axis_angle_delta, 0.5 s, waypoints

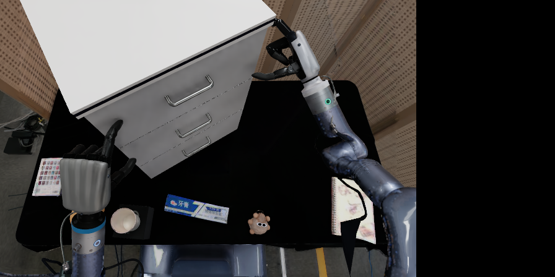R 586 -147 489, -8 99 10, 86 1 51, 93, tips -12 80 135, -17 157 142, -21 85 84, -35 80 71, -51 87 61. L 381 135 452, 82 -38 -43, 47 3 88, 91, tips -18 82 134, -12 158 137, 6 84 83, 22 84 71, 39 90 64. Camera 218 -34 886, 38 -1 -93, 0 -100 1

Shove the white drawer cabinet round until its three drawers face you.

right position: -0.8 1.4 0.8; rotation: -0.12 -0.46 0.88 1.7; gripper: 9.5; thumb: 0.0 0.0 0.0; index: 0.0 0.1 0.0
left position: 0.0 1.6 0.4; rotation: -0.30 -0.27 0.91 2.8; gripper: 9.5; thumb: 0.0 0.0 0.0; index: 0.0 -0.1 0.0
